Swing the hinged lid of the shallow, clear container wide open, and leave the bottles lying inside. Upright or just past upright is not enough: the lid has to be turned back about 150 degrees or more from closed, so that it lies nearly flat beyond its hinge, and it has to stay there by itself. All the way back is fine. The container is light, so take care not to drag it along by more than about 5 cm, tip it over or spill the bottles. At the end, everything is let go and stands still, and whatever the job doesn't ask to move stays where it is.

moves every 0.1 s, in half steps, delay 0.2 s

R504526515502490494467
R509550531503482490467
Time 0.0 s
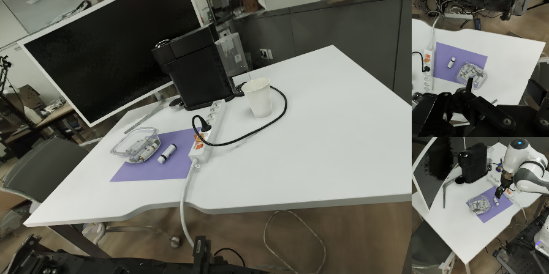C531 R369474344503599513400503504088e386420219

R513574547505474484469
R513564539503478485479
R515568541505474484489
R515568543505470484500
R516576549507468480500
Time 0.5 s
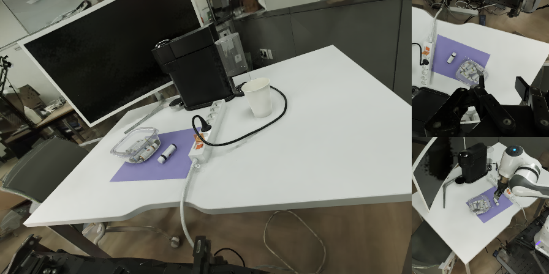C531 R371484350508599514401509494055e386418222

R513560539505474484500
R512564541505474484500
R514566545505470484500
R515574551506468482500
R513560539503474485500
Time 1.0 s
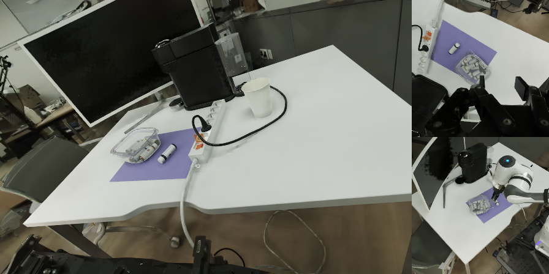C531 R373498358515597520405519477055e385415229

R514564542505474484500
R516566546506470482500
R518574553507468480500
R519560541503474485500
R520562544503474485500
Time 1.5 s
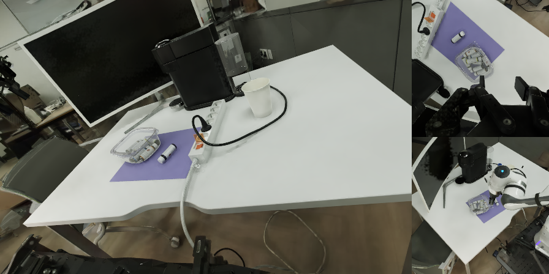C531 R374509365520595525411528464055e385412237

R521564550505472484500
R523574556507468480500
R518560543503476485500
R517566545503476485500
R515566551505474486500
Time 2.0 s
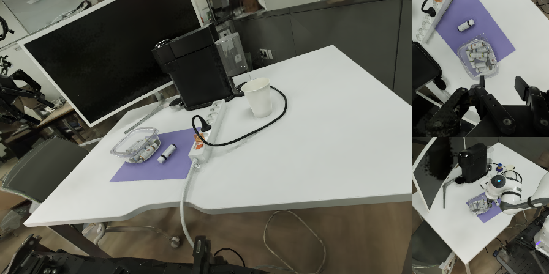C531 R377522372524592530421537451055e383409249

R516574556507472483500
R510562544505480489500
R507566545504480491500
R506566554505476489500
R507568562507474487500
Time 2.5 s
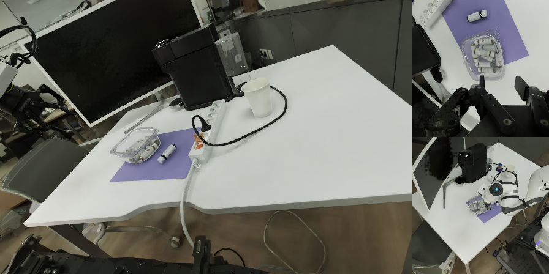C531 R380534378528589536434545440055e383408265

R503558554505480494500
R498554553502484497500
R497546552504486498500
R498538548505486496500
R501534543504490495500
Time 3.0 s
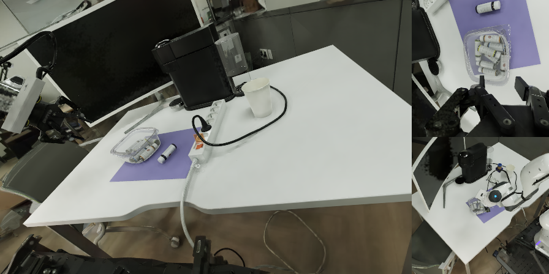C531 R381545385529586543447552433055e389409281

R503528537504492495500
R505520534504494495500
R506516529505494496500
R507514527505496496500
R510512527505496496500
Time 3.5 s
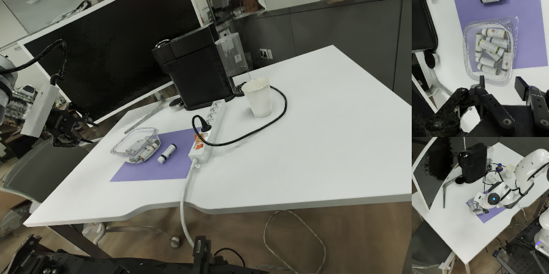C531 R381551389529585545453553429055e395412291

R510512527505496496500
R510508524
R509504519
R508500516
R507496515
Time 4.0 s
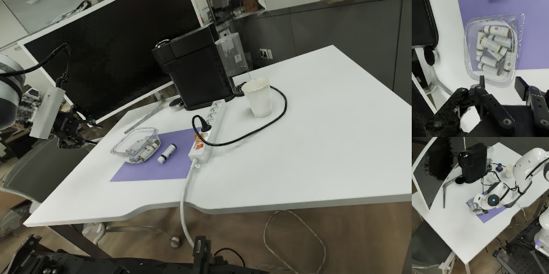C531 R381554391528584547456555428055e397413295

R507494515
R508494513
R506496512
R504498508
hold
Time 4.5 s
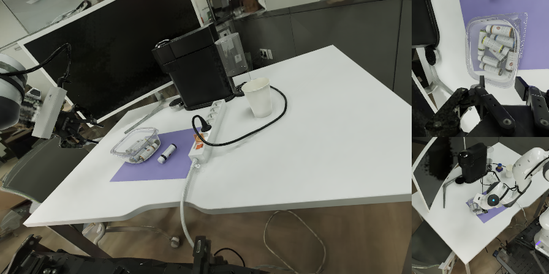C531 R382553392529583548456556429055e398414296

hold
hold
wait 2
R504528495501500498500
R507558493505500496500
R508582489505500496500
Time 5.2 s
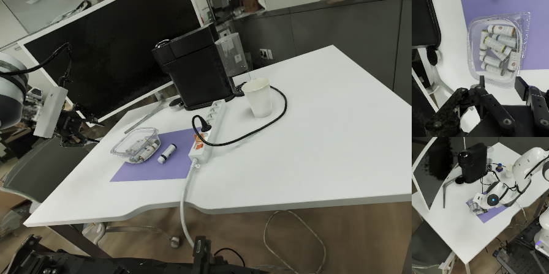C531 R383554393530582549457557430055e399415299

R503596490505500496500
R498598496506500499500
R493580503
R494564505
R497540510
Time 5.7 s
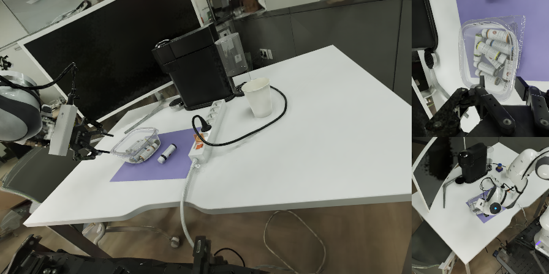C531 R384568391532578553460562433055e402420307

R502522514
R505508516
R507502517
R508500516
R508498513
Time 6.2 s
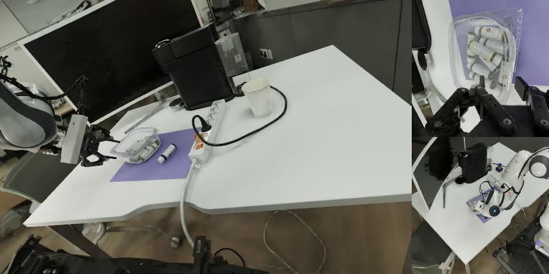C531 R385573393532579553458562433055e405425313

R507496510
R507490510
R507480510
R507468510
R507452510
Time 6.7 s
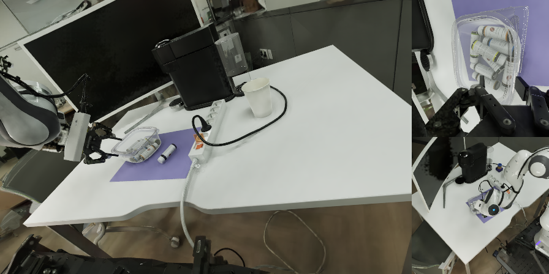C531 R386572396533578553458563434055e405425313

R510436510
R516422512492498501500
R522414514489498502500
R534412517485498507500
R543414519481498509500
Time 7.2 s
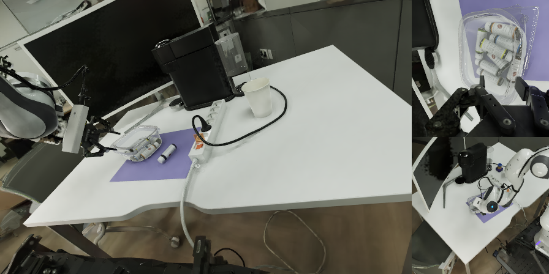C531 R386565399532579552457561433055e405422310

R536436511485498507500
R525456503491496506500
R510476493495496504500
R501488486495496504500
R501490486496496502500
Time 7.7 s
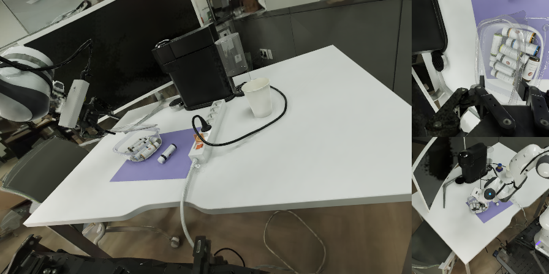C531 R392556404530583548456556430055e404418303

R501490486
R503490485
R505492486
R504494491
R502496494
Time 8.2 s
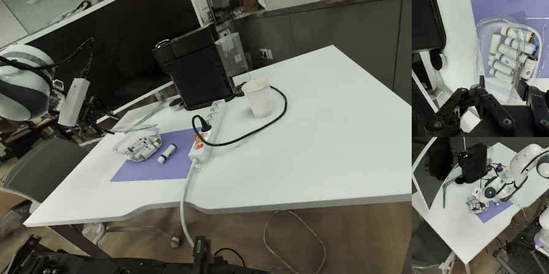C531 R392555403528584547456554429055e404418302

hold
hold
R496502502
R498502503
hold
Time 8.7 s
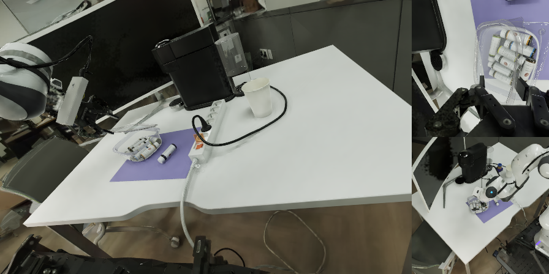C531 R392554401528584547457555428055e404417301

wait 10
R515490516494504505500
R532478531487508508500
R545466543483508510500
R552458550483508513500
R558458552481504516500
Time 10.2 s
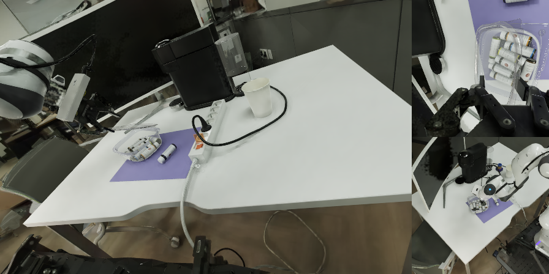C531 R395552404528587541451549428055e405417301

R564460551477500518500
R561468545475496517500
R564478549474494518500
R564486551473494520500
R558492552474496518500
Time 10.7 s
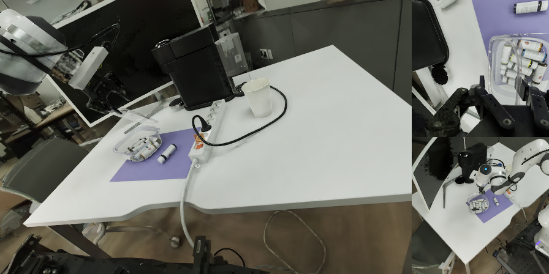C531 R408544412520594527444534424055e411418300

R560500561476496520500
R559506568475496521500
R550512564477496518500
R551528566481496516500
R549544568486496512500
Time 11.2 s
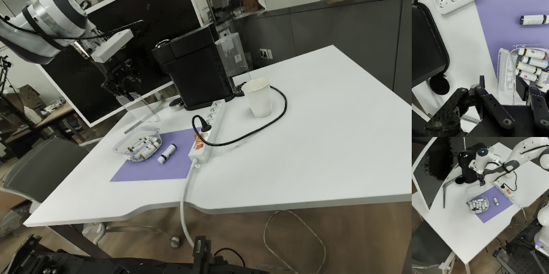C531 R421542420510599512442515420055e421424306

R534544555491498509500
R535554560494498505500
R537558564
R534550559
R536558563499496494500
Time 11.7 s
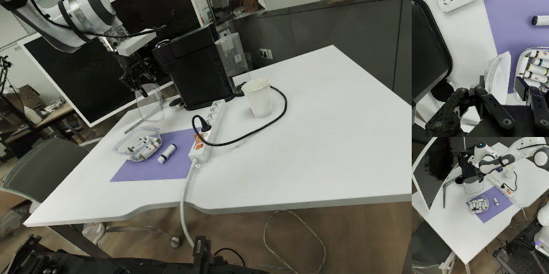C531 R428548429502600507442507419055e429436314

R540564564501496491500
R534552549501496488500
R528558540503496490500
R521560532504496488500
R517552525504496488500
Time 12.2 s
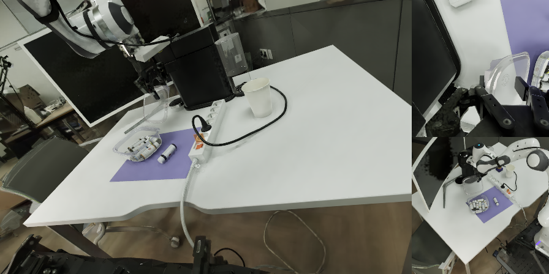C531 R433557437502600508441507419055e431445321

R511554518503498490515
R507552515501498491515
R505548511501498491513
R508542513503498490500
R508534513503500490500
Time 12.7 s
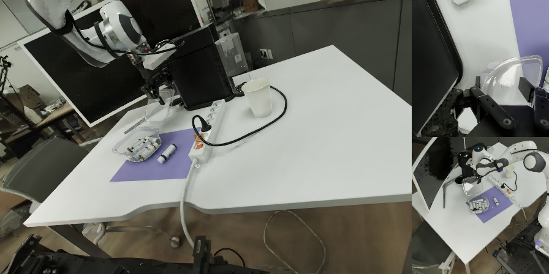C531 R434564439502600509442508419070e432450324

R508530513501500491518
R510526517501500491518
R512524521501500491517
R517520525503500490507
R516516522503500490500
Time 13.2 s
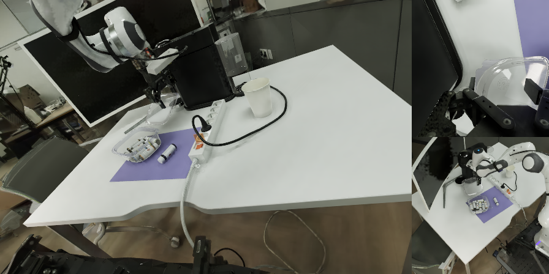C531 R435568440502600509442509419088e432452326

R514514518503498490500
R512512514500498490500
R511510513500498490500
R509510511500498490500
R509510509500498490500
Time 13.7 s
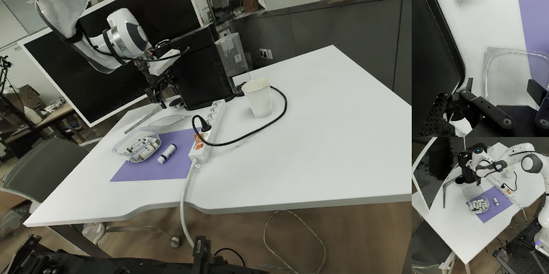C531 R436569441502600510442509419088e432454327

R507510507500498490500
R504506505500500493500
R503502502
hold
hold
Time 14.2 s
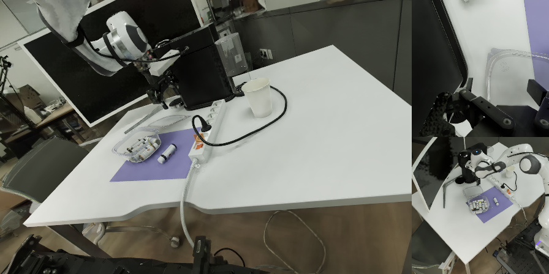C531 R436570443507599509444512418088e430455328

hold
hold
hold
hold
R494468491
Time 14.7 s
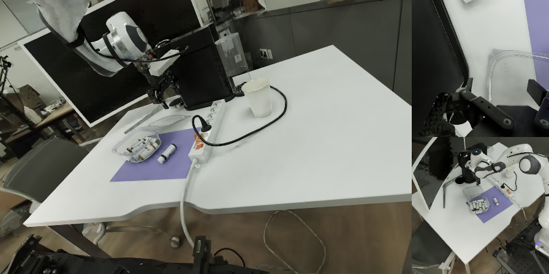C531 R437570443507599510443512419088e430454328

R487436483
R483404475
R477384464
R475376450
R472378440495500504500
R478414442492500504500
R483450448492498504500
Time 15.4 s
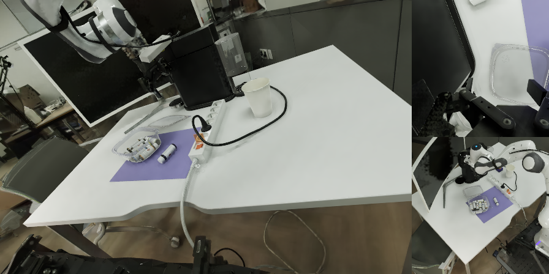C531 R435552443508599513443515419088e429447324

R487480456492498504500
R487498463494498505500
R486502468494498505500
R487498473495498506500
R491492479496496505500
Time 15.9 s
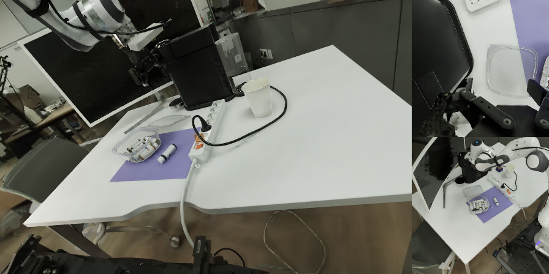C531 R434547439508599511442514420088e427440320

R493488485
R497490490
R498494496
hold
hold
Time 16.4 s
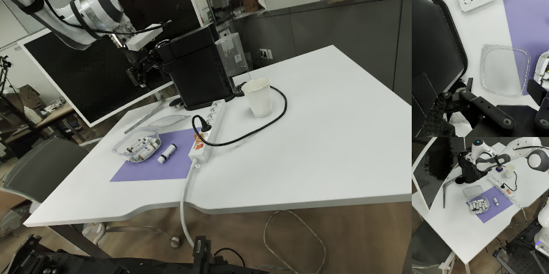C531 R433545437507599510443512419088e427439319

R500504503
R502504504
R502504504
R502504504
R502504504
R502504504
R502504504
R502504504
R501504506
R501502506
R501502506
R501500506
R501500506
R501498506
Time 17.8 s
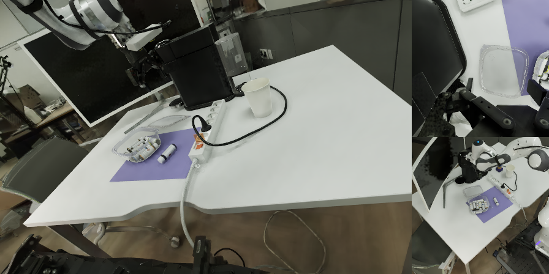C531 R433546437506599510443511419088e427438319

R501498506
R499500504
hold
hold
hold
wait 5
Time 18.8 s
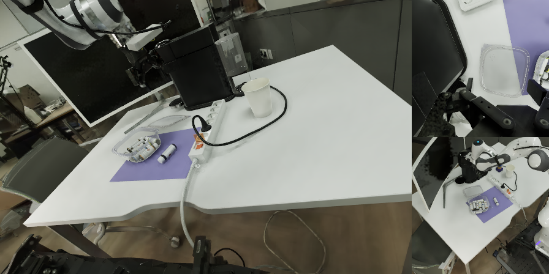C531 R433546437506599510443512418088e427439319

hold
hold
hold
hold
hold
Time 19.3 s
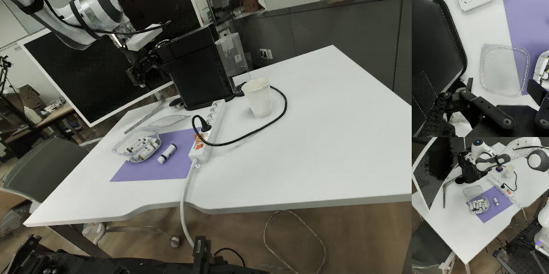C531 R433546437506599510443512418088e427439319

hold
hold
hold
hold
hold
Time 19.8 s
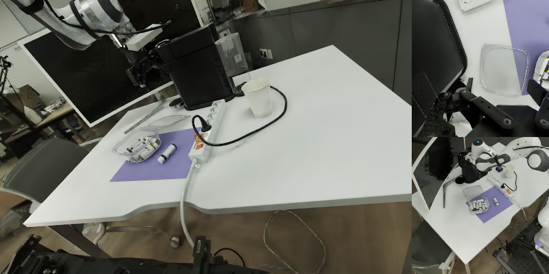C531 R433546437506599510443512418088e427439319

hold
hold
hold
hold
hold
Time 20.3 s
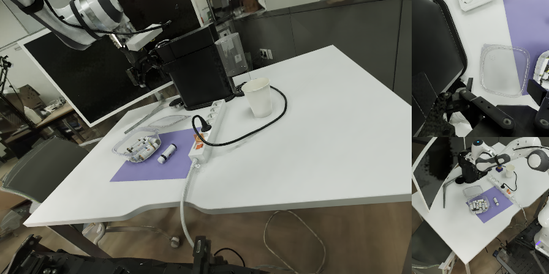C531 R433546437506599510443512418088e427439319

done
